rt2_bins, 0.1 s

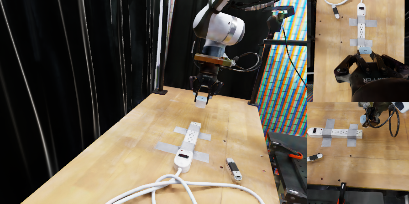R 476 -179 123, 5 42 -90, 100 0 6, 43. Camera 430 578 426, 29 -87 -40, -94 -33 4

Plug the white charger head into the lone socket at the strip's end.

0 129 131 127 142 129 128 248
